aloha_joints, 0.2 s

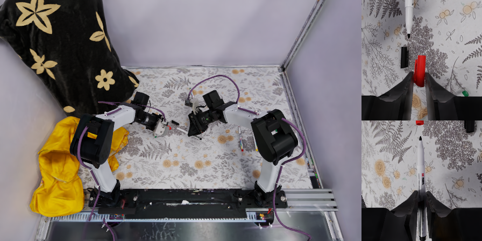R joints 29 107 64 -18 -42 -9, 286 -16 72, 0 77 -64, 77 -41 -49, 10. L joints -17 103 58 -27 48 100, 326 101 63, 0 -76 -65, -80 39 -45, 14. Camera -170 11 972, 50 2 -87, 0 -100 -2
[-0.299, 1.793, 1.018, -0.463, 0.838, 1.748, 0.17, 0.509, 1.871, 1.125, -0.311, -0.736, -0.155, 0.12]

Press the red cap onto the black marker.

[-0.309, 1.768, 1.023, -0.430, 0.871, 1.738, 0.00, 0.509, 1.871, 1.125, -0.312, -0.736, -0.155, 0.01]
